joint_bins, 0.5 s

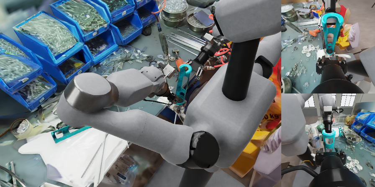R joints -42 -35 -17 134 69 18 -45, 238 -156 176, 13 81 -58, 99 -16 -1, 64. L joints 117 63 -86 -128 -95 26 10, 248 -99 114, -8 -52 -85, -99 16 0, 54. Camera -71 542 1016, 39 -49 -78, -78 -62 0

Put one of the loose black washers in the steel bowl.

132 120 113 116 128 145 113 197 118 113 132 124 135 131 143 157
